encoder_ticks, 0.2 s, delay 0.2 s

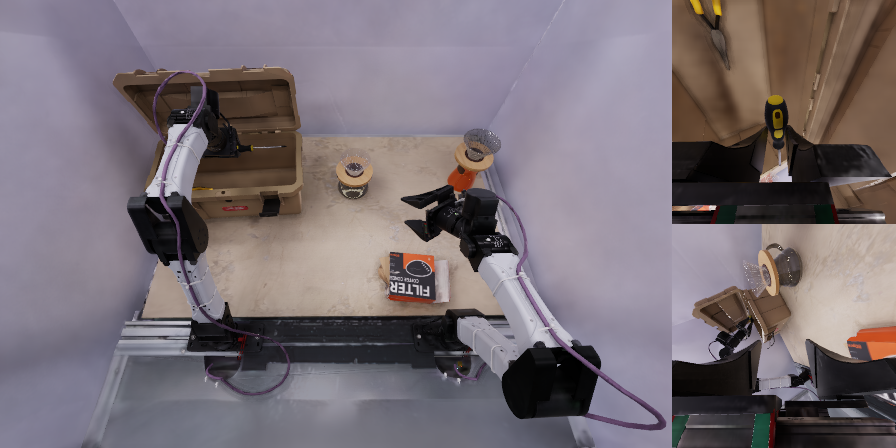R joints 2 56 38 -15 -25 75, 296 -190 190, 74 45 -51, -44 -26 -86, 70. L joints 1 115 114 -58 -9 -92, 507 308 198, 49 16 -85, 86 6 51, 26. Camera -110 11 854, 48 -1 -88, 0 -100 1
2073,2687,2477,1881,1766,2901,70,2062,3354,3342,1389,1949,997,26

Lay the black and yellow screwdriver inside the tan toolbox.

2073,2687,2477,1881,1766,2901,71,2058,3544,3415,1318,1960,989,0
